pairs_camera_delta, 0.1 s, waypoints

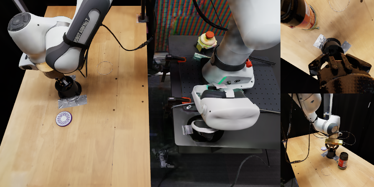R -321 -32 781, 2 47 88, 72 60 -33, 26. Camera 729, 0 -45 -89

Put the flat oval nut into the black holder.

position x=-1 y=-1 z=-1 rotation rx=+0.3 ry=-0.9 rz=+0.4 grip=+1
